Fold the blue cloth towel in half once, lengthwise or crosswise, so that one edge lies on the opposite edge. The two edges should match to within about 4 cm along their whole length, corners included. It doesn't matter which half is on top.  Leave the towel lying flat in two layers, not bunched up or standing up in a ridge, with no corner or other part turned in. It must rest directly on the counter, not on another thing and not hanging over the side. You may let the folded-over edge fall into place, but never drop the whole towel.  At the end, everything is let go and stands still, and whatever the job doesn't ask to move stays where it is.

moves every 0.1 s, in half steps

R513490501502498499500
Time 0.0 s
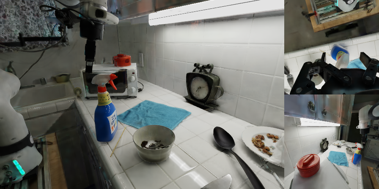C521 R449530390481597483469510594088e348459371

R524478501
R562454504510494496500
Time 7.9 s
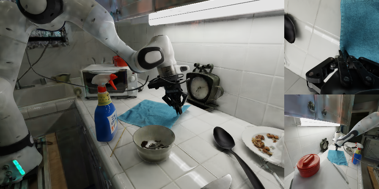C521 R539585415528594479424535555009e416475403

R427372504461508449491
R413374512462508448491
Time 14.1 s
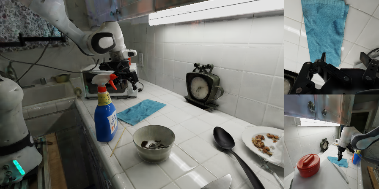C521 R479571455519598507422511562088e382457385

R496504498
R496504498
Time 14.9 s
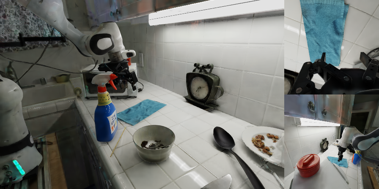C521 R479571455520598509422510562088e381457383

hold
hold
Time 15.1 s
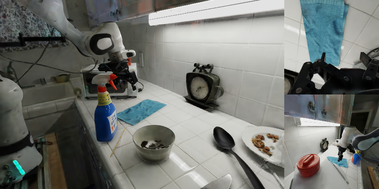C521 R479571455520598509422510562088e381457383

hold
hold
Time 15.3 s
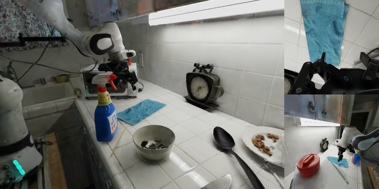C521 R479571455520598509422510562088e381457383

hold
hold
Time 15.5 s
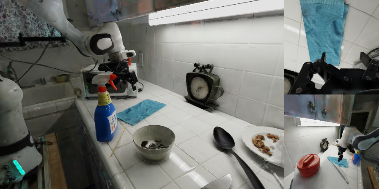C521 R479571455520598509422510562088e381457383

hold
hold
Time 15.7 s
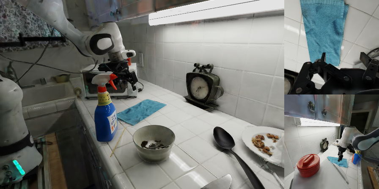C521 R479571455520598509422510562088e381457383

hold
hold
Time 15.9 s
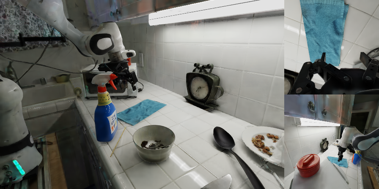C521 R479571455520598509422510562088e381457383

done
